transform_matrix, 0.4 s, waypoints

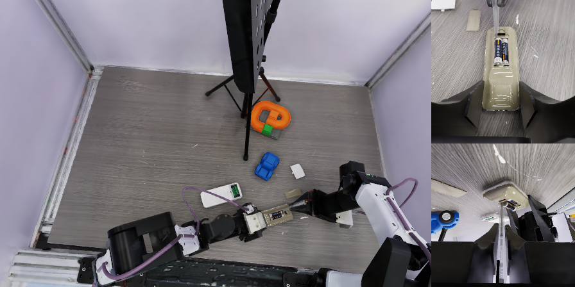R 219 -235 67, -11 48 -87, -97 12 19, 10. L 182 -137 18, 33 -90 -28, -94 -34 0, 49. Camera 61 6 892, 40 2 -92, 7 -100 1
right matrix: -0.200 -0.974 -0.110 0.219 -0.869 0.124 0.480 -0.235 -0.454 0.191 -0.871 0.067; gripper: 0.010
left matrix: 0.097 -0.939 0.330 0.182 -0.259 -0.344 -0.903 -0.137 0.961 0.002 -0.277 0.018; gripper: 0.049

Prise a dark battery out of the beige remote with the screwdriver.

right matrix: -0.202 -0.973 -0.110 0.221 -0.868 0.126 0.480 -0.240 -0.453 0.192 -0.871 0.080; gripper: 0.000
left matrix: 0.112 -0.936 0.335 0.182 -0.273 -0.353 -0.895 -0.136 0.956 0.009 -0.295 0.014; gripper: 0.008
